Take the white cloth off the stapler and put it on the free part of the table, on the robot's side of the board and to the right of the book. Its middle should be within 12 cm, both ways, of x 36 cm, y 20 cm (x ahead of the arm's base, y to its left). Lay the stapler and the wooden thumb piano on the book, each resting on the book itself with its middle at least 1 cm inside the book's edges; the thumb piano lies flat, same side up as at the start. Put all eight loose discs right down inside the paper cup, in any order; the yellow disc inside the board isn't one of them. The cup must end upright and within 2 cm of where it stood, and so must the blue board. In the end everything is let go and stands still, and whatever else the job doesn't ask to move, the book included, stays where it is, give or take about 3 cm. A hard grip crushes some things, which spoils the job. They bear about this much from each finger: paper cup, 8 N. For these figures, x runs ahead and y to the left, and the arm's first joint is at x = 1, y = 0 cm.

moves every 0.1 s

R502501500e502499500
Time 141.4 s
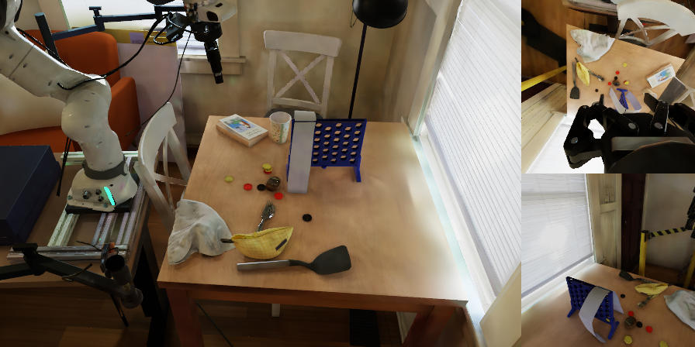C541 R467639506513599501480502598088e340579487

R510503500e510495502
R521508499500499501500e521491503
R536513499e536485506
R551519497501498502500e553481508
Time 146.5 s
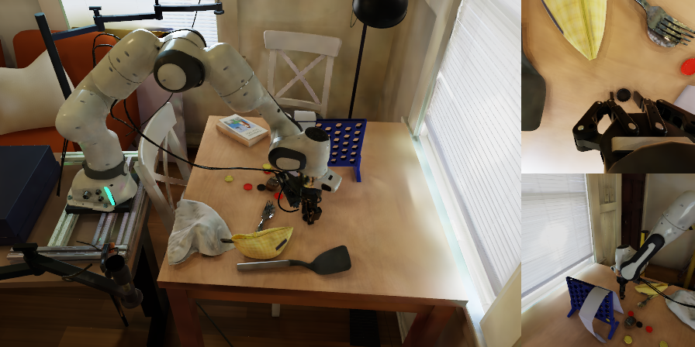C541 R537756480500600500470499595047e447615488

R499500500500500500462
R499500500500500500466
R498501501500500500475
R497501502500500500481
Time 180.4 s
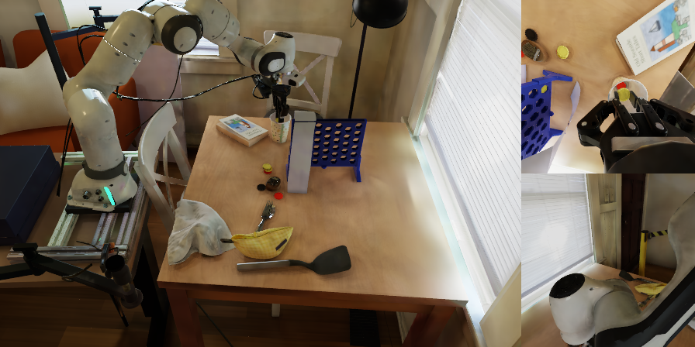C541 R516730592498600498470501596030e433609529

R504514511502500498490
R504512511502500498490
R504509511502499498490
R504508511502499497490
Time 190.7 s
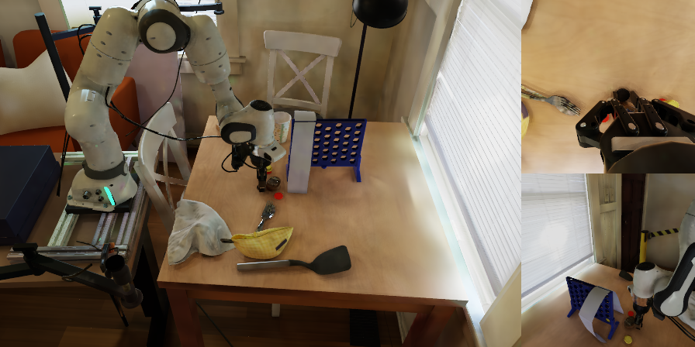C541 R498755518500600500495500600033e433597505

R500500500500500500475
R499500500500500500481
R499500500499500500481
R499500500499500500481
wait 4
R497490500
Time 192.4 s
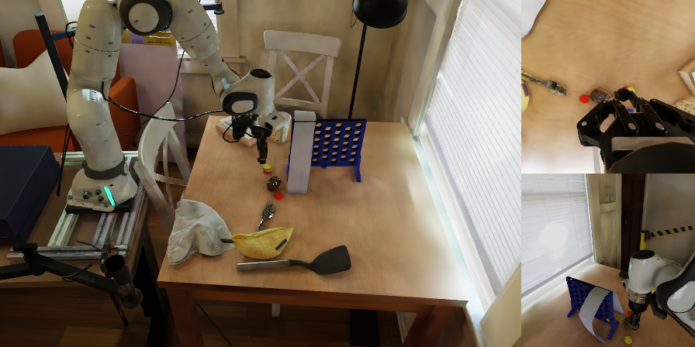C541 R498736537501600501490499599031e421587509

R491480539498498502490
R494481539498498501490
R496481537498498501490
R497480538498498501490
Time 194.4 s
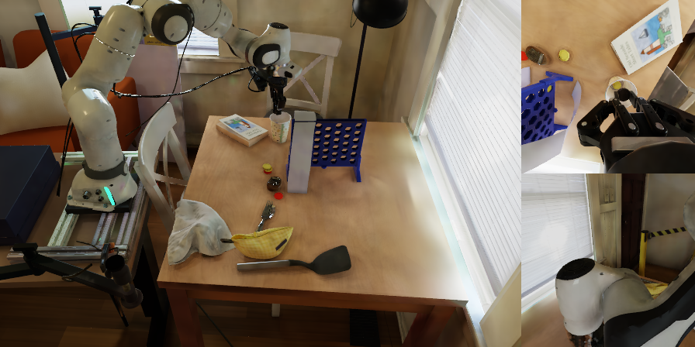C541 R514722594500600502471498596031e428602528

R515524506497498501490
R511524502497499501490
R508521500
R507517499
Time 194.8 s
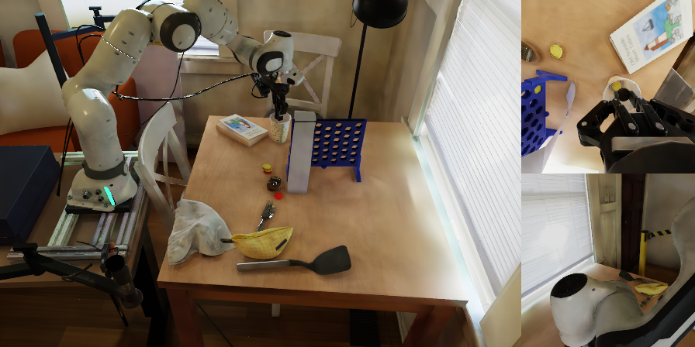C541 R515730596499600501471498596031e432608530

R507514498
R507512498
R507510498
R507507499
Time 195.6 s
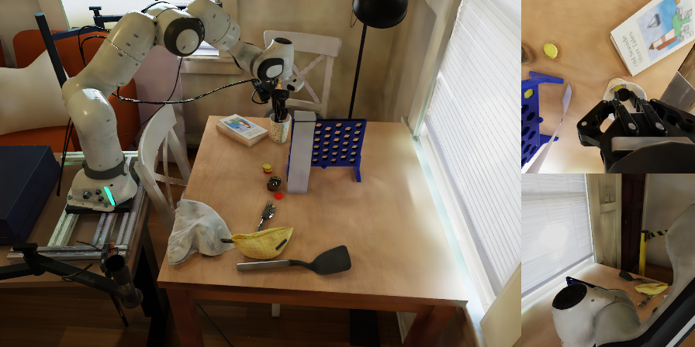C541 R515736595498600501471499596031e434612532

R508506498
R508503498
R508500498
R507499498
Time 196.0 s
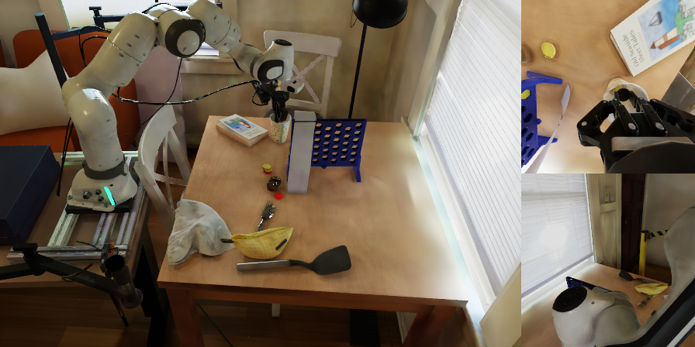C541 R515737596498600501471499596031e434613532

R507499498
R506500498
R504501498
R502501498
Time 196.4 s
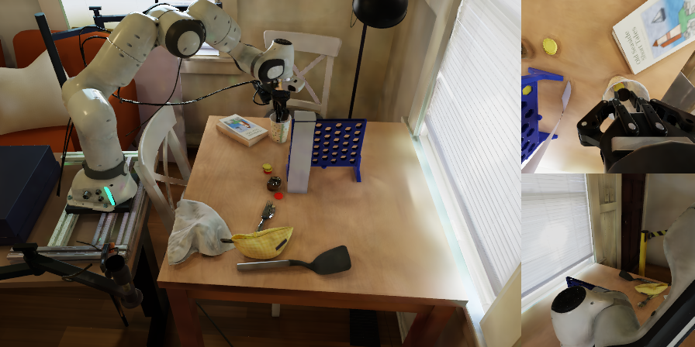C541 R517737595500600500470500595031e434613532

R501501498
hold
hold
hold
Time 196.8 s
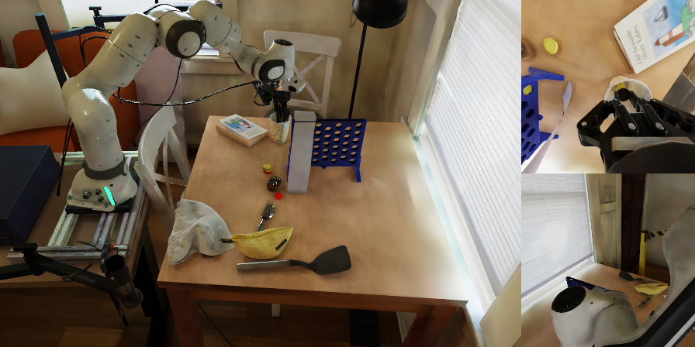C541 R517737595500600500470500595031e434614532

hold
hold
R499499501500500500514
R499499501500500500507
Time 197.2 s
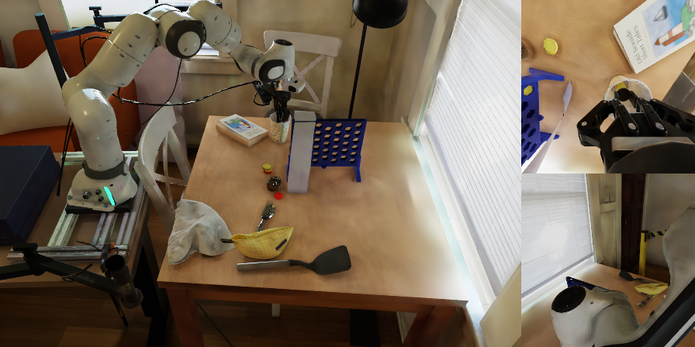C541 R517737595500600499470500596034e434614532

R499499501500500500507
hold
hold
hold
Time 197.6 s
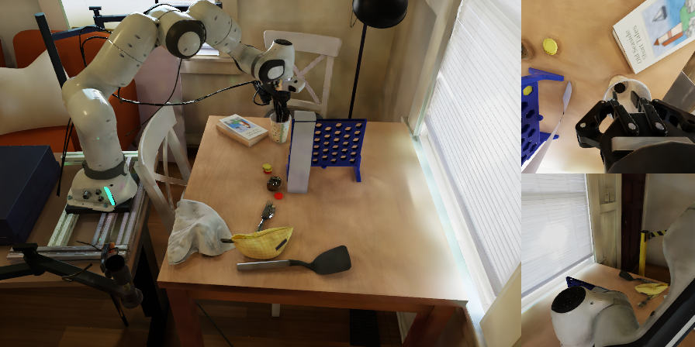C541 R517737595500600500470500596037e434613532

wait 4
R499491500
R499482500
R499471499
R497461498
R489452490500497501500
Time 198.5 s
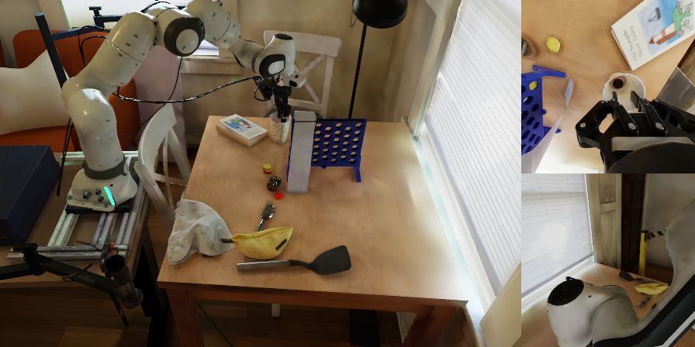C541 R518731596501600500470500596037e433611531

R482448482500494501500
R470462470501490501500
R461477460501486501500
R457490457501485501500
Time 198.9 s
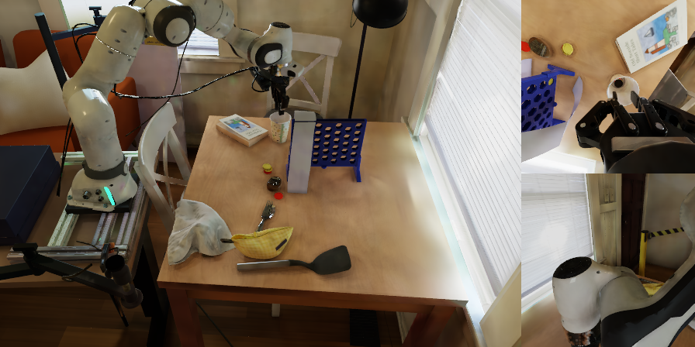C541 R515720593501600501465499594037e429602527

R456499456502483500500
R455502456502482499500
R457501458502482498500
R458501457503481498500
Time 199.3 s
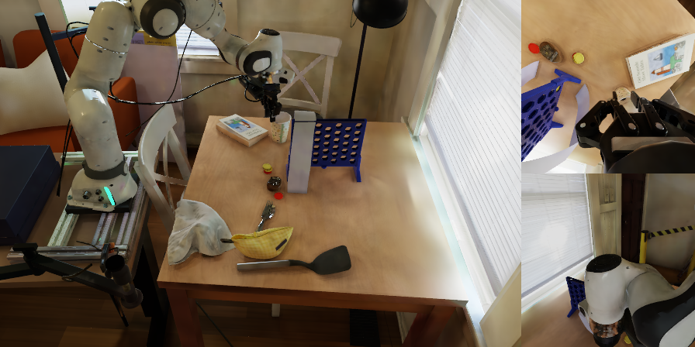C541 R505722581501600503450498587037e424593519

R458501456503479497500
R464500460503481498500
R468501456503481498505
R472501453504481498505
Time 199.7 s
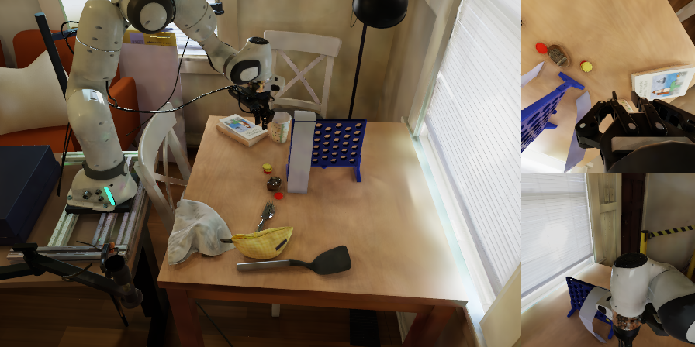C541 R497724571502600505435498576041e419588513

R476501454504482498500
R480502452504484498500
R482502451504485498500
R485502454504486498500
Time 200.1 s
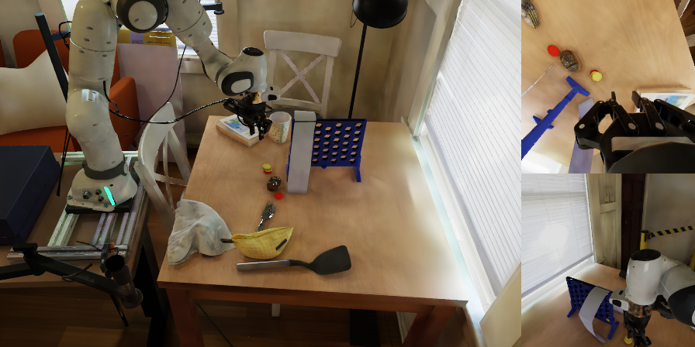C541 R493727557502600507424497565043e417585507

R487502453504485498500
R488502452504484498500
R490501454504485498500
R491501453504485497500
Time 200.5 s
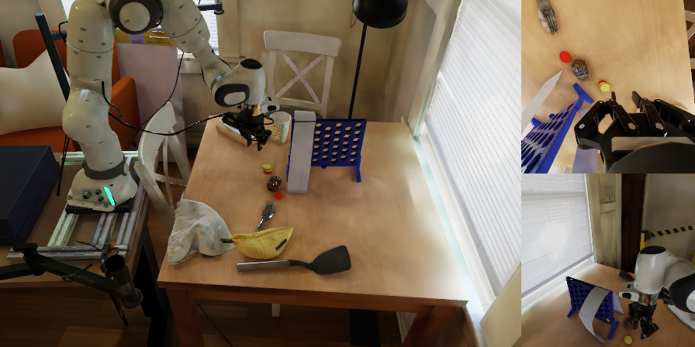C541 R491730544501600510416496553043e416583502

R491502452504484497500
R491502455504484497500
R494503454504484497500
R498503453504483497500
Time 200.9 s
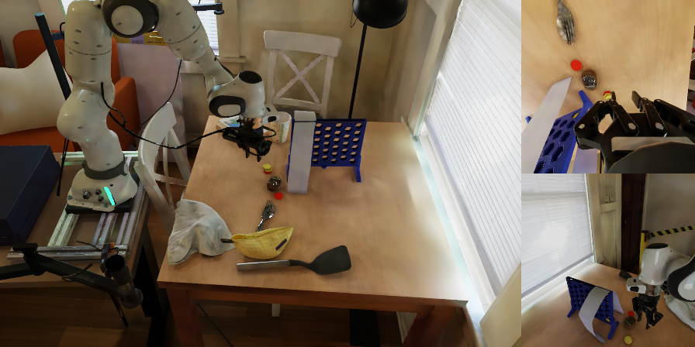C541 R490732530501599513408495540043e416583496

R501503456504484496500
R509504458504483496505
R516506460504481496505
R519508465504482497500
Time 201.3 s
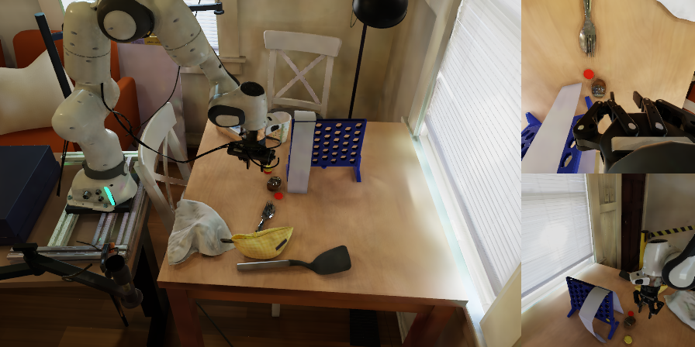C541 R493733517501599515403498523048e417583491

R528511471504482498500
R535513476505482498500
R537513480505483499500
R536518485504485500500
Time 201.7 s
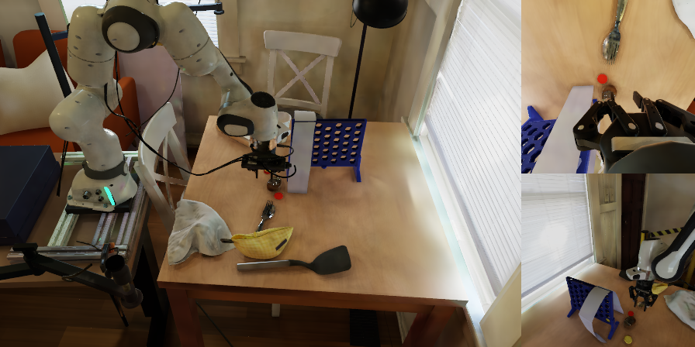C541 R502735509501598518400500508048e423587485

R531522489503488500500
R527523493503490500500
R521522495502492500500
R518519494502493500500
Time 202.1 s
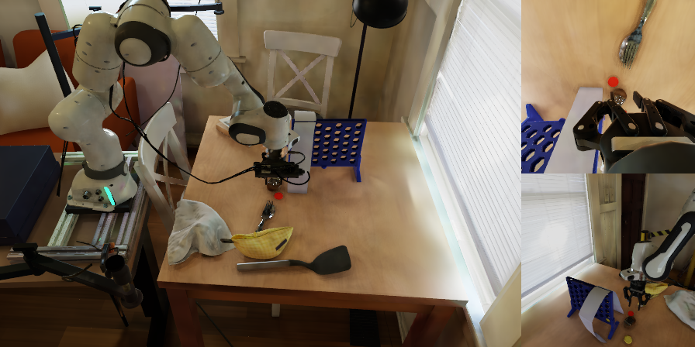C541 R509741508500598520400500500048e429593482

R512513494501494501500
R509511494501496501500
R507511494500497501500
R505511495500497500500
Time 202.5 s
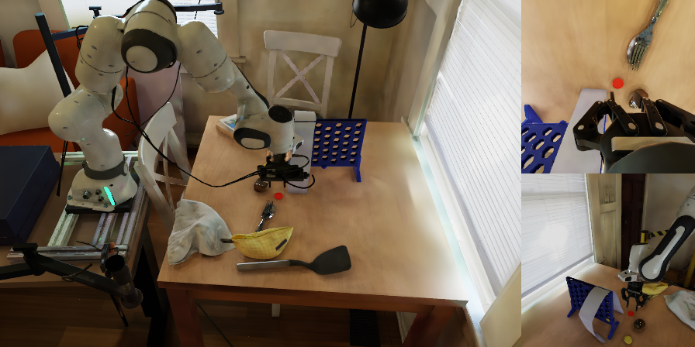C541 R512744508500598521400500498048e433596481

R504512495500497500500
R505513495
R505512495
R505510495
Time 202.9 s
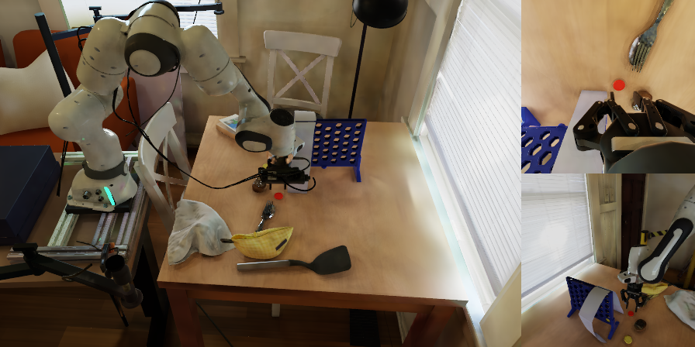C541 R512746508499598521400499498048e434598480

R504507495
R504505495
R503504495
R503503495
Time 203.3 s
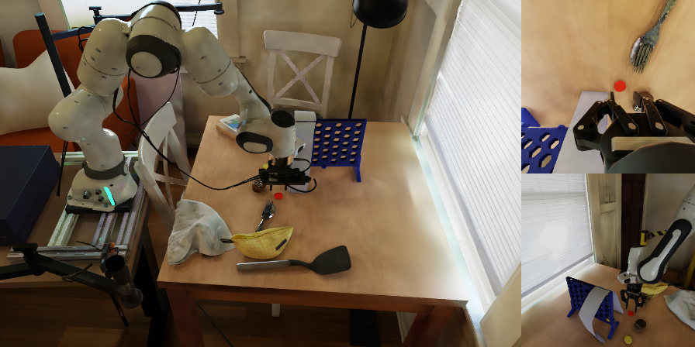C541 R513747507499598521400499497048e435599480

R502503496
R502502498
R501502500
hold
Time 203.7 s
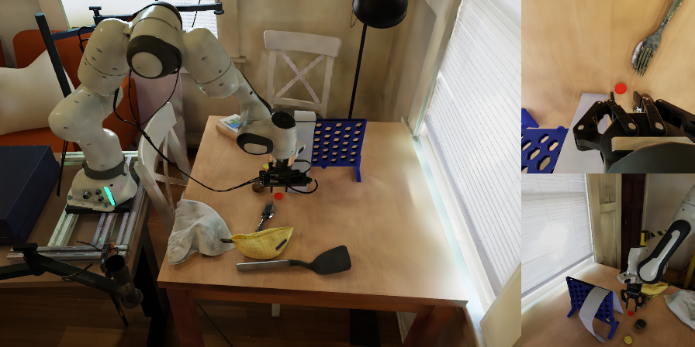C541 R513748506499598521400500495048e435599480

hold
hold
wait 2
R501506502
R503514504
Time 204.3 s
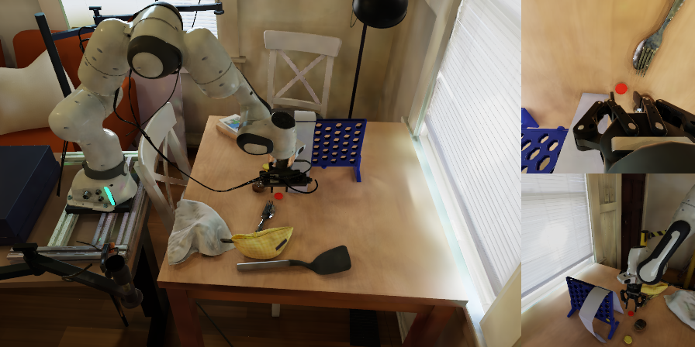C541 R513748506499598520400500495048e436600481

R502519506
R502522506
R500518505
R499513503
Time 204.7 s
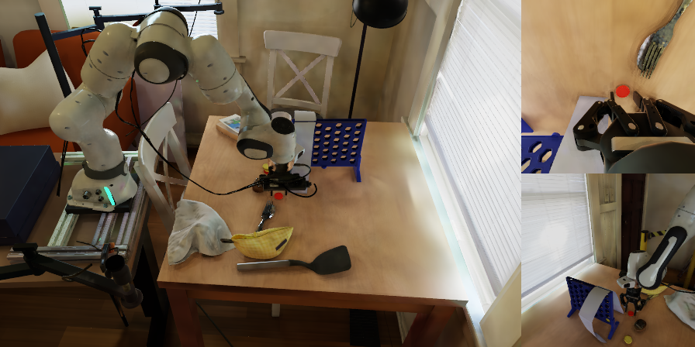C541 R513754508499598521400500495048e439603481

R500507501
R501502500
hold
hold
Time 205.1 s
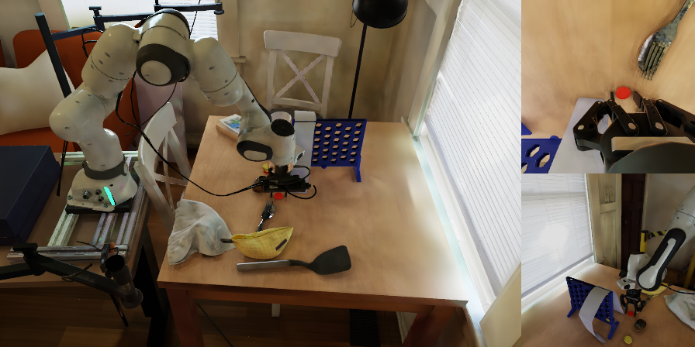C541 R513755508499598521400500496048e439604481

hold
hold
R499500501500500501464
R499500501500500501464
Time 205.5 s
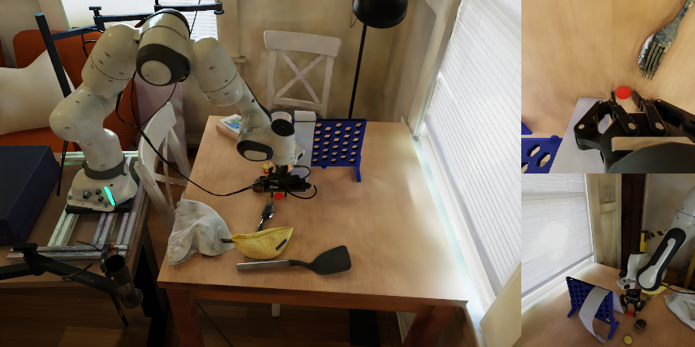C541 R513755508499598521400500496040e439604481

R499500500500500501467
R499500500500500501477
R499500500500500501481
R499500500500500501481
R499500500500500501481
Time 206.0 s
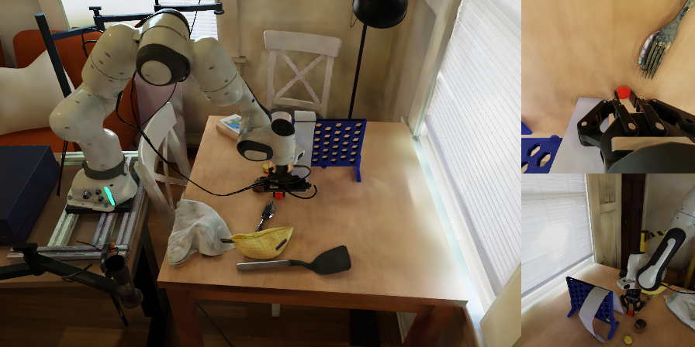C541 R513755508499598521400500496030e439604481

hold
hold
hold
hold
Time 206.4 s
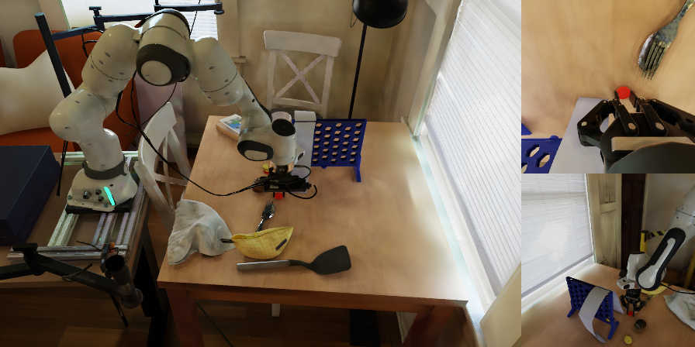C541 R513755508499598521400500495031e439604481

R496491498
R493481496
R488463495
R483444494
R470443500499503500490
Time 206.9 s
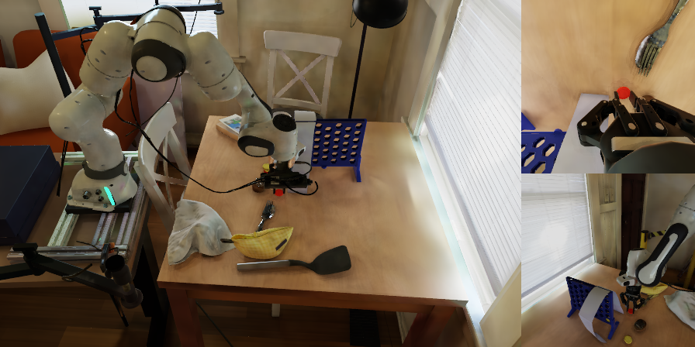C541 R513748507498598521400499495031e436600481

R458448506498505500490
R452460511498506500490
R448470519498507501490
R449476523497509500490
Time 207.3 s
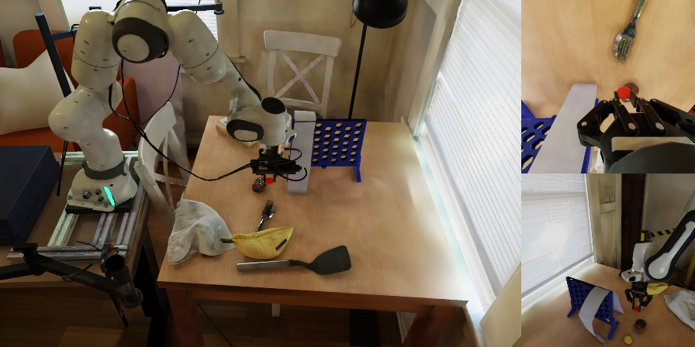C541 R503738511497598519400498499031e427590484

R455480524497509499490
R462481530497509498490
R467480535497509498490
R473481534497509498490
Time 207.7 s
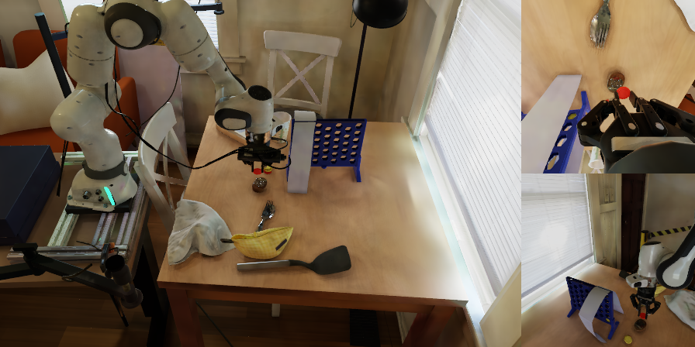C541 R493735521497599516400496506031e421585490

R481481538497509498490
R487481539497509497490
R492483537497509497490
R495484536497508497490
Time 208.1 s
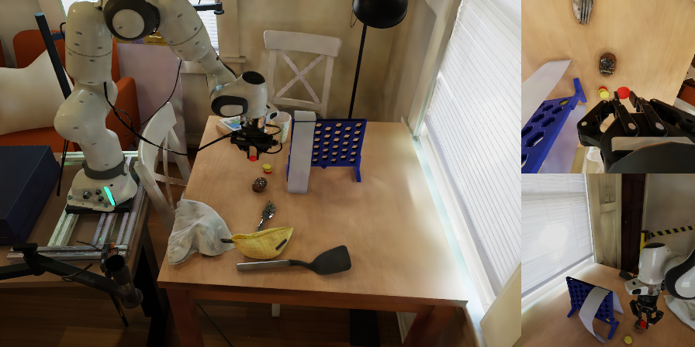C541 R490732535498599514401496513031e417583496

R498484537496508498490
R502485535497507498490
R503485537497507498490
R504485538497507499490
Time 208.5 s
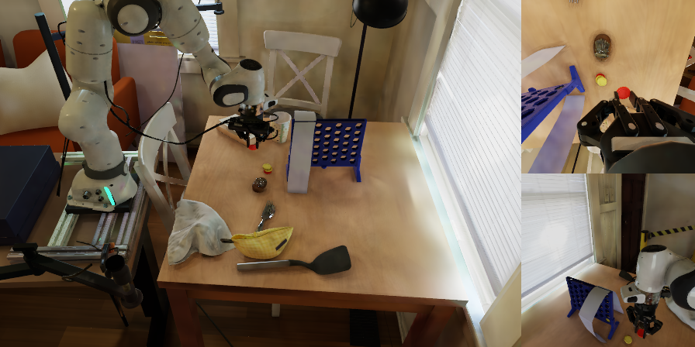C541 R490729546500599512402498519031e416583500

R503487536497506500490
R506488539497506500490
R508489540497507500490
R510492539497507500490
